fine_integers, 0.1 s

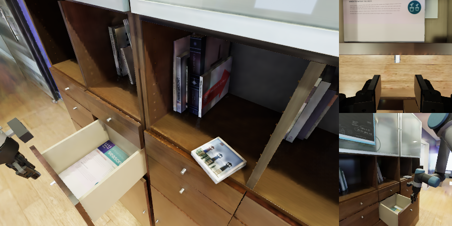R 435 37 -86, 18 0 -98, 1 -100 1, 36. Camera 458 -510 430, 59 49 -64, 64 -77 0
43461,3717,-8600,31233,92,2847,3570

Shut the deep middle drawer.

43219,3637,-11199,31261,-58,2966,3587
